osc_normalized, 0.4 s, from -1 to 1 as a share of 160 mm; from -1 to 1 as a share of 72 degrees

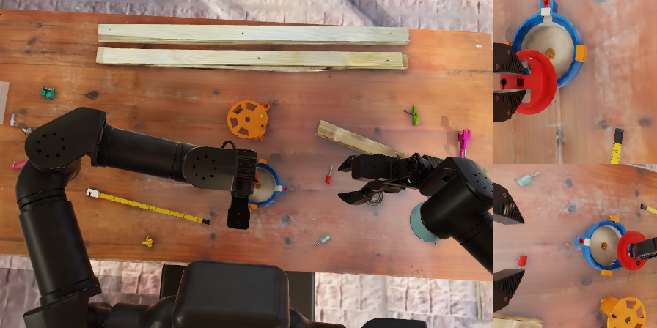R 340 -253 125, 0 42 -91, 100 0 0, 59. L 355 8 81, 26 -1 -97, 4 100 0, 20. Camera 141 -22 1122, 22 2 -97, 7 -100 0

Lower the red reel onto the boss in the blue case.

[0.000, 0.000, 0.000, 0.000, 0.000, 0.000, -0.12, -0.063, -0.249, -0.139, -0.001, 0.000, -0.046, 1.00]
